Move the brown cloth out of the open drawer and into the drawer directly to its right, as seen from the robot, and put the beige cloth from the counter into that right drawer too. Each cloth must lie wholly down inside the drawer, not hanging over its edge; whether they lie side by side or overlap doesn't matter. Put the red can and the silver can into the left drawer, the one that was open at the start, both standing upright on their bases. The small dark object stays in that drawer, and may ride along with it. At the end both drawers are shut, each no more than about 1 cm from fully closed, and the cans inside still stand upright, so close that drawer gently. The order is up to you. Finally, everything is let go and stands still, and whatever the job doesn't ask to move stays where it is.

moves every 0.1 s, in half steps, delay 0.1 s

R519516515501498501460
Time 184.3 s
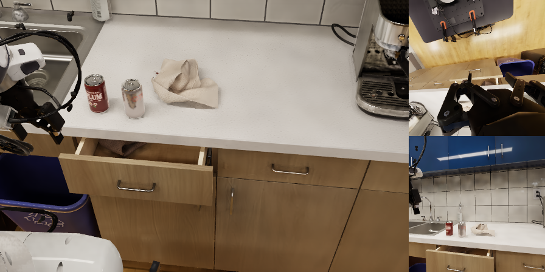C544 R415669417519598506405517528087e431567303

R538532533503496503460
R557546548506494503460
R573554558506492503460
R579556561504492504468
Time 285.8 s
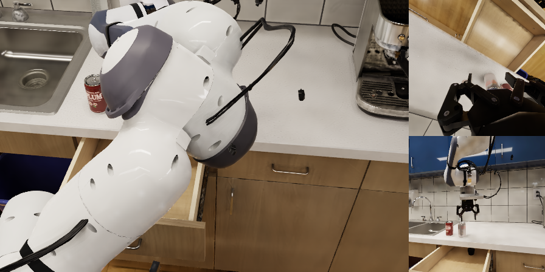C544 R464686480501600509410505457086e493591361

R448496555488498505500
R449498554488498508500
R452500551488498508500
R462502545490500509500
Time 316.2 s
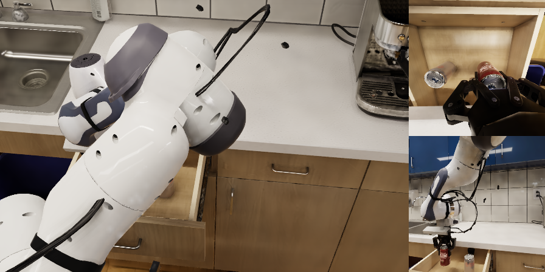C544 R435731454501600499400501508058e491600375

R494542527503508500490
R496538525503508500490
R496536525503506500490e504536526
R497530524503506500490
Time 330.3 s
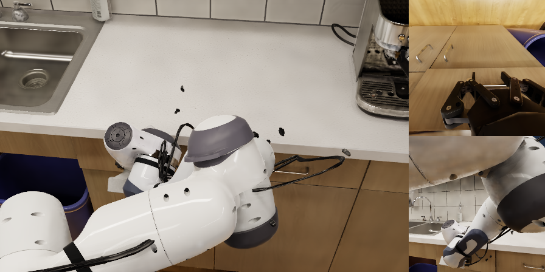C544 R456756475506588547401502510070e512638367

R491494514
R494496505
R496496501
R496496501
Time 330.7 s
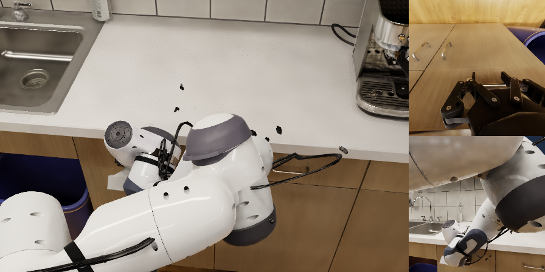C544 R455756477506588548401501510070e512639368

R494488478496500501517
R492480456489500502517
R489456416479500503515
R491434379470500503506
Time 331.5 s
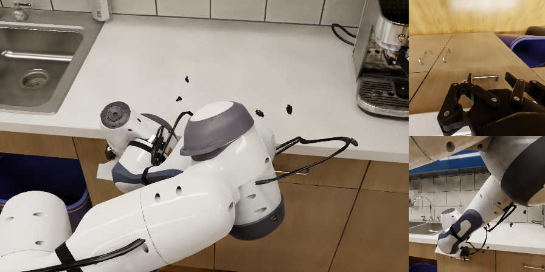C544 R451742468500592539401495511087e512627362

R512436379468496491500
R514462396474496492500
R515488412478496490500
R515508424481498490500
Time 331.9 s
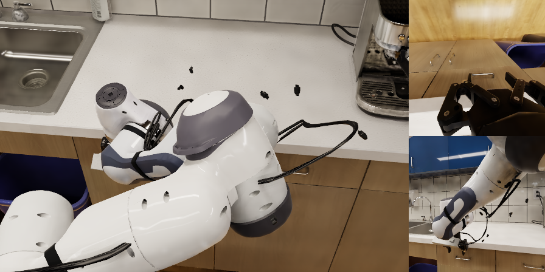C544 R451731461500595532401496511087e512617356

R513516434483498493500
R512516438485498492500
R513516440486498494500
R511512450488498495500
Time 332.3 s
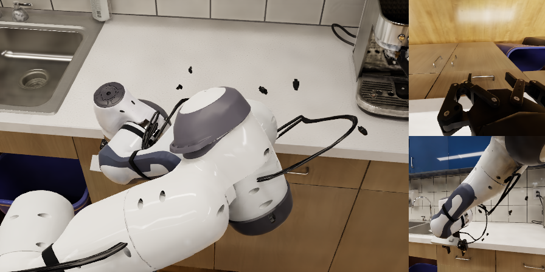C544 R451732457501596529401498511087e511614355

R512506465492498497500
R508502482
R504500496
hold
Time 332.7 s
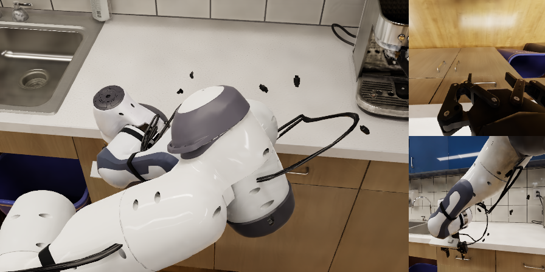C544 R453733451503597524400501510087e511612353

R497500506
R495500507
R495500507
R495500507
R495500507
R495500507
R497500506
R497500506
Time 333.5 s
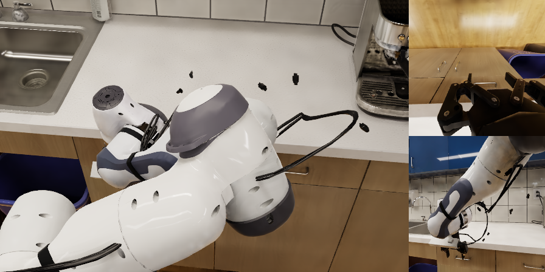C544 R453733451503597524400501510087e511612353

R498500504
R500500506
R500502506
R500502503
hold
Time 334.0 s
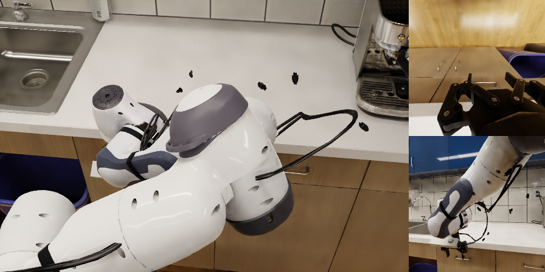C544 R453732452503597525400501510087e511612353

hold
hold
hold
hold
hold
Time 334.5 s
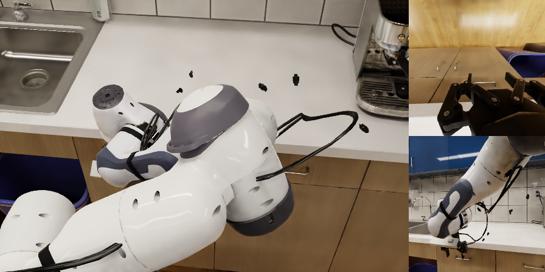C544 R452732452503597525400500510087e511612353

hold
hold
hold
hold
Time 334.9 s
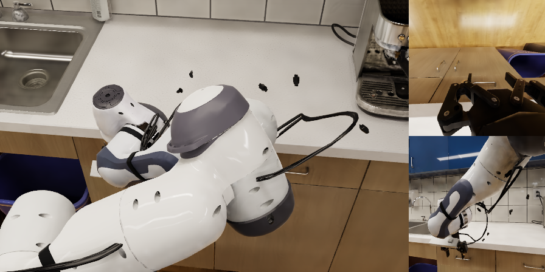C544 R452732452503597525400500510087e511612353

hold
hold
hold
hold
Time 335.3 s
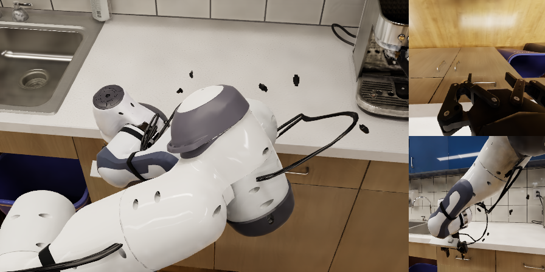C544 R452733452503597525400500510087e511612353

hold
hold
hold
hold
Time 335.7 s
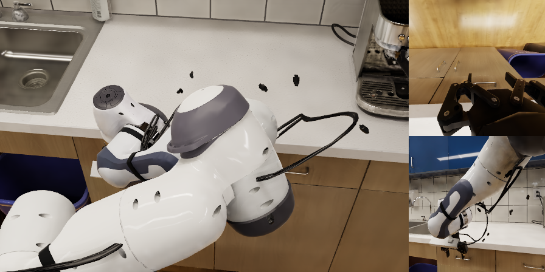C544 R452733452503597524400500510087e511612353

done
